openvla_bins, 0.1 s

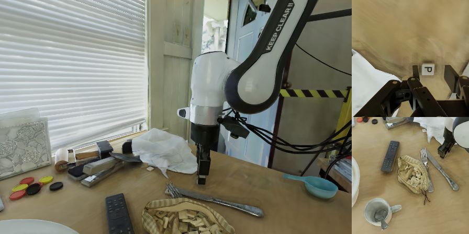R 76 176 508, -3 97 23, -8 23 -97, 42. Camera 313, 2 -97 -23

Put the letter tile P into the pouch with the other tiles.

128 130 128 128 128 128 121
